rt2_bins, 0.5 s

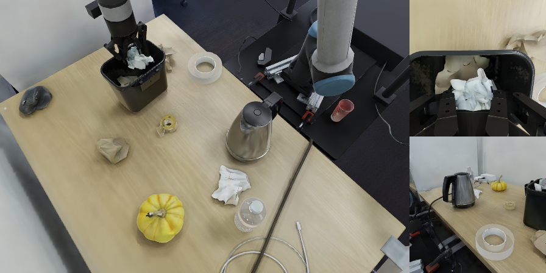R 553 -328 176, 0 0 -100, -100 -7 0, 37. Camera 776 251 780, -30 -34 -89, -74 67 0

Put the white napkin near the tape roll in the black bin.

0 128 128 107 128 128 129 177
